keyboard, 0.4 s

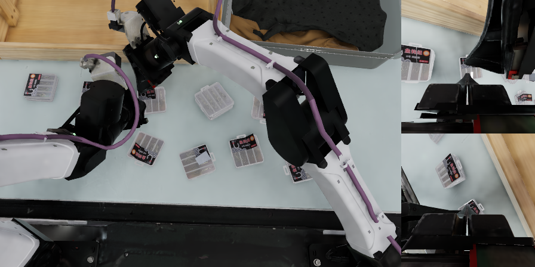R -144 664 374, -68 74 3, 46 39 80, 0. L -143 676 335, 19 56 81, 94 -33 1, 0. Camera 708, -1 93 36, 100 1 0

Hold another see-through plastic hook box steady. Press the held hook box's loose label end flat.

R> d3 r13 w4 i2 j2 L> a7 f15 s13 k3 j2
